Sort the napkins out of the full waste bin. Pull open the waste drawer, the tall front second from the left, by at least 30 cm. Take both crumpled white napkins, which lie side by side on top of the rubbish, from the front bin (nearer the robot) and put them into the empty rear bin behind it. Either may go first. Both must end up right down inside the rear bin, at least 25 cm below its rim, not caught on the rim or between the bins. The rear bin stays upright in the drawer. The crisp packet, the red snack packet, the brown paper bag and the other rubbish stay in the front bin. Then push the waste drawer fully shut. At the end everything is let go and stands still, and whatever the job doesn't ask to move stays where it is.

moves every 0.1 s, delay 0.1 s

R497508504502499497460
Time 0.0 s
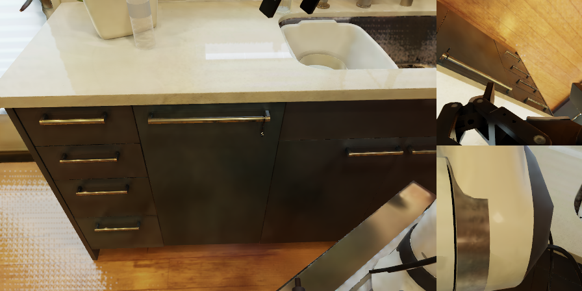C544 R520548363467594507427479435088e621504270

R495516507504497494460
R489533516509494488460
R484547524514491483464
R479561531518487479474
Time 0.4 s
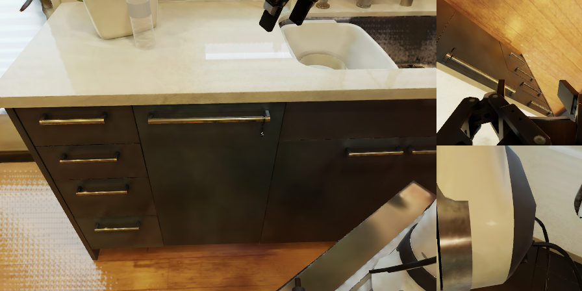C544 R519553365473596510427487433061e619502271

R476569536519485475484
R475573538520484474493
R475573541520485473500
R475573542520486473500
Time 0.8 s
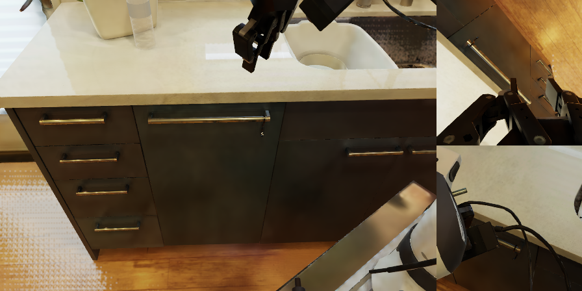C544 R512573373493596528438518423039e607494277

R473573542520487474500
R471573540519487475500
R469573539518486476500
R466571538517487477500
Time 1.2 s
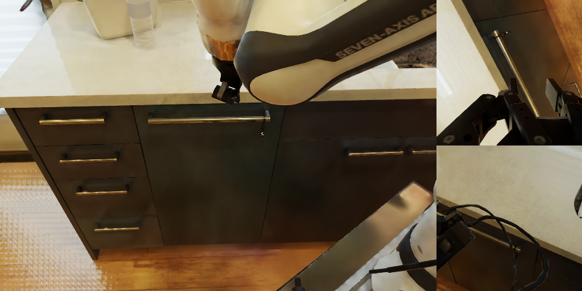C544 R508594384515585551461552424039e585487288

R468551530510491486500
R466552530510492486500
R467550533512492485500
R466556535515491482500
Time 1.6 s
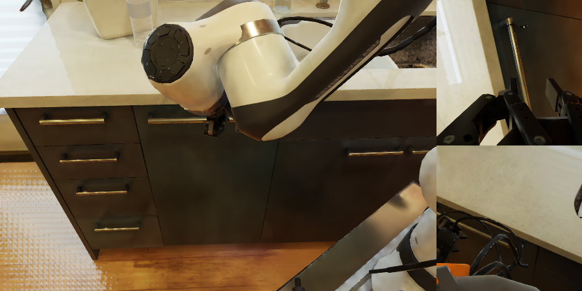C544 R502611392524571567484571431039e568487312

R468555528511494486500
R472551522507496490500
R480535516504499494500
R487518512503501497500
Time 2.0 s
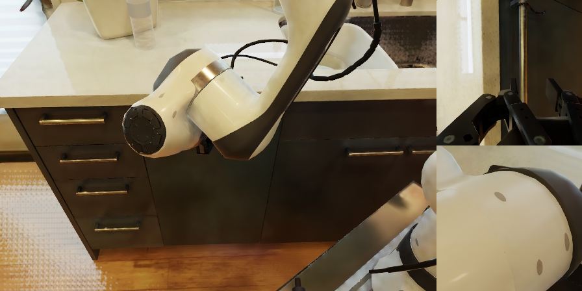C544 R495625398527558577502580439039e557496340

R492503509
R494495507
R496493506
R498493506
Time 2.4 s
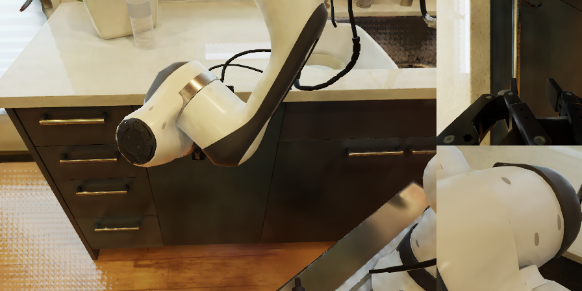C544 R493629399528557577503580440039e554501347

R499495505
R500497503
R501499502
hold
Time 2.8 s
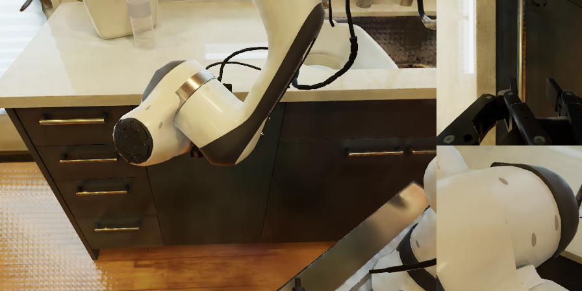C544 R492628401529556578502581441039e553501347

hold
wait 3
R500504506
R500508513
R500516525
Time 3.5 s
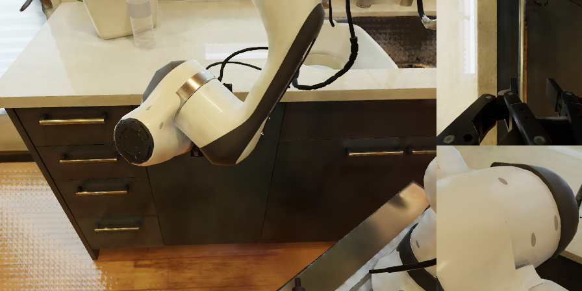C544 R492628402528555578502581442039e553501347

R499524534498499500500
R497530535
R496533533496499501500
R494531526496500501500
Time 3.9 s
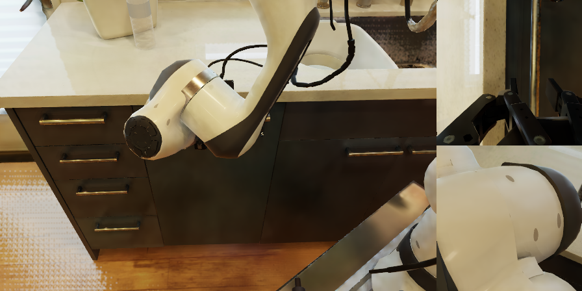C544 R494631411529553580503583444039e552504351

R492528521496500502500
R491525518496499502500
R491523516496499502500
R493518511496499501500
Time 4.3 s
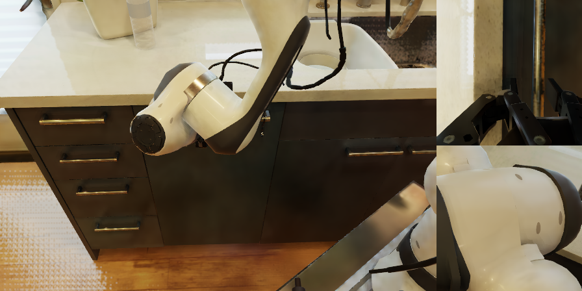C544 R494637418529553580503583444039e551509357

R493513506497499501500
R493510502497499501500
R493508499497499501500
R494507499497499501461
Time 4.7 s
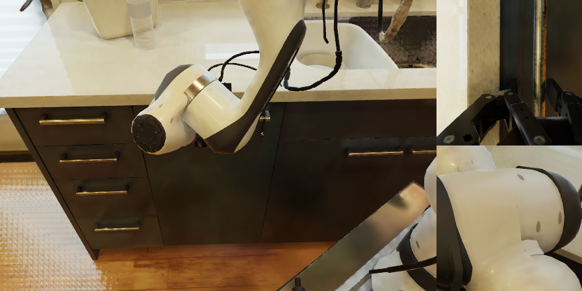C544 R493639420529553579503583444039e550511359

R496508500497499501461
R497507500497499501465
R498505501497499500475
R499501503499500500484
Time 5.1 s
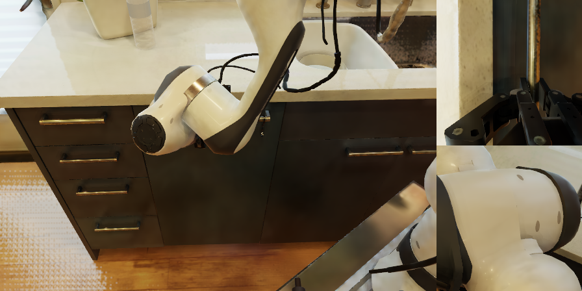C544 R492641419528555579502581442016e550512359

R499500503499500500485
R499500503499500500485
R499500503
R499500503
R499500503
R499500503
R499500503
R499500503
R499500503
R499500503
R499500503
R499500503
R499500503
R499500503
R499500503
R499500503
R499500503
R499500503
R499500503
R499500493
R499500483
R500500462
R500500441
R500500418
R501500399
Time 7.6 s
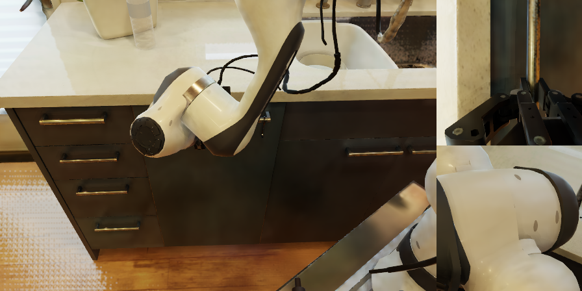C544 R492641417528555579502582442016e549511358

R501500386
R501500381
R501500383498498501490
R501500389498498501490
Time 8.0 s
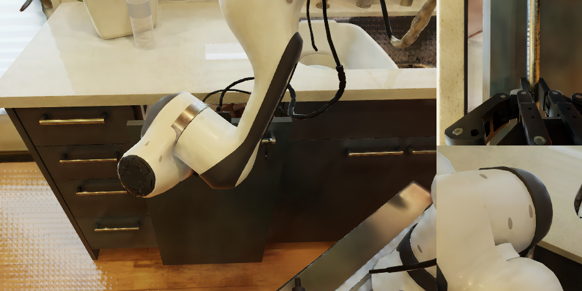C544 R493641393530554579503582443016e544509350

R502499397498498502490
R502499404498498502490
R502499409498498501490
R502499411
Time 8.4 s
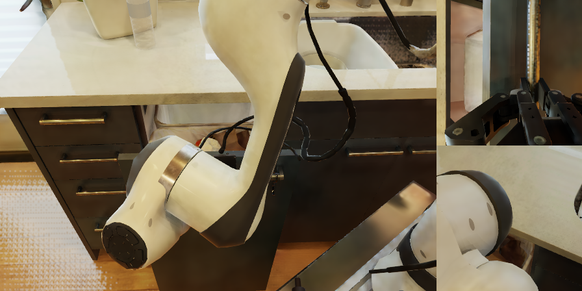C544 R494641365529555579503582442016e539507341

R502498412
R502498411
R503498415
R503498420
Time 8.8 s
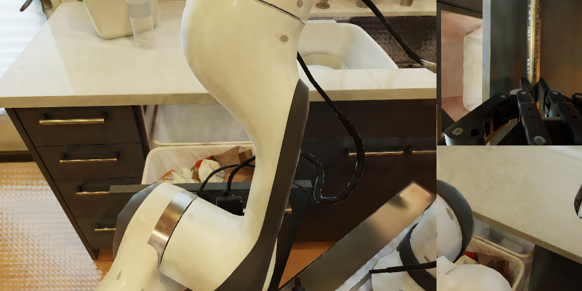C544 R495641343527556578503581442016e534507333

R503498435
R503498448
R503498461
R503497470
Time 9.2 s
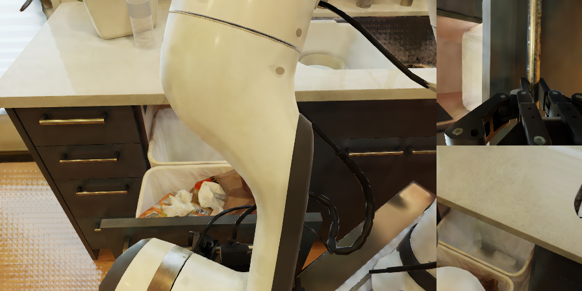C544 R496641324526556578503581441016e529509327

R503497481
R503497488
R503497491
R503497492
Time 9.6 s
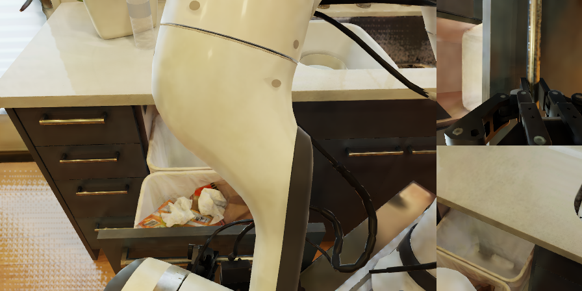C544 R496641320526556579503581441016e527511325

R503497492
R503497492
R502497493
R502498495
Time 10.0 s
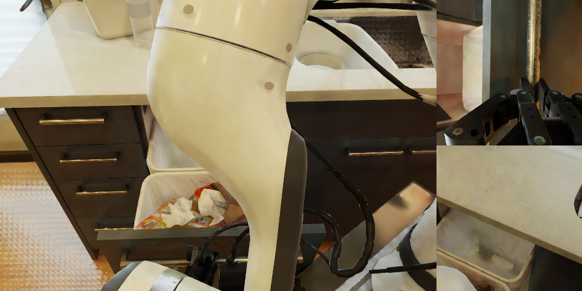C544 R496641319528555578503581442016e526512325

R502498495
R502498495
R502498495
R502498495
R502498495
R502498495
R502498495
R502498495
R502498495
R502498495500500501524
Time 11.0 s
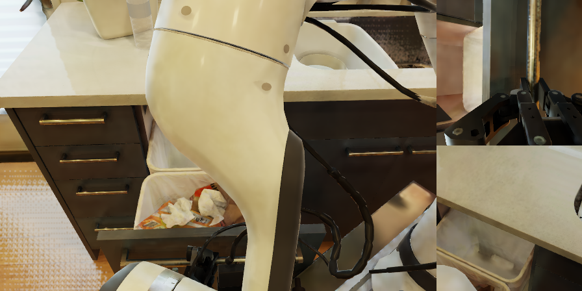C544 R496641319528555578503581442016e526512325

R502498495500500501524
R502498495500500501523
R502497502501500500514
R503498509502500500505
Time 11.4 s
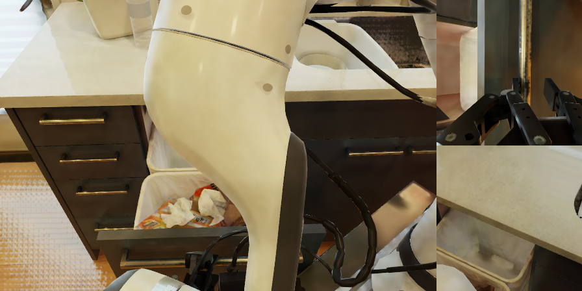C544 R496641316528557577503580440037e526512325

R503498511
R502498510
R502499509
R501498506
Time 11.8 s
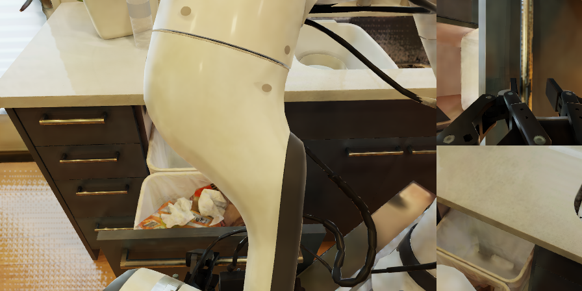C544 R496641317528556578502581441039e526512325

R500498504
R500497502
R499497502
R499492494
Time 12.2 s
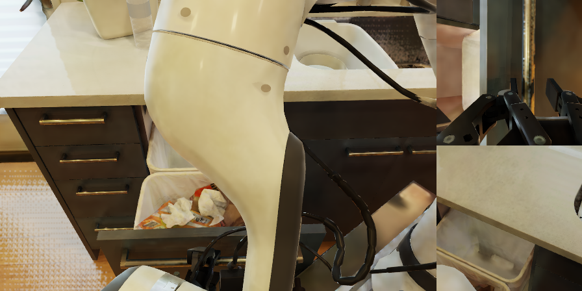C544 R497641318529556578502581441039e526512325

R499487485
R495469478493501499500
R492452472488503497500
R484436487478505494500
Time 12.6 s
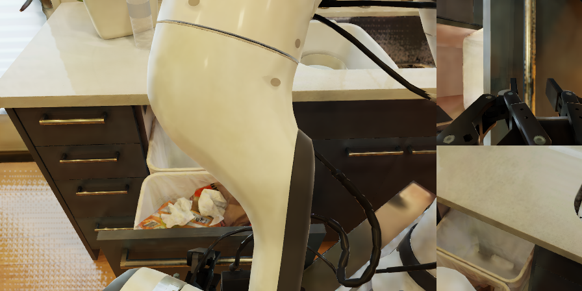C544 R497637315529557577502580440039e529509324

R476427504470506494500
R477438535465506497540
R481452560464506502540
R490472579468504506540
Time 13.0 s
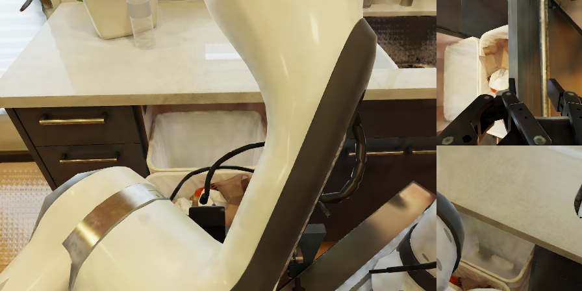C544 R492619315539573556500560420047e546496323

R499487588473503509536
R504499589478501511528
R504505587480501513519
R502521578481501516510
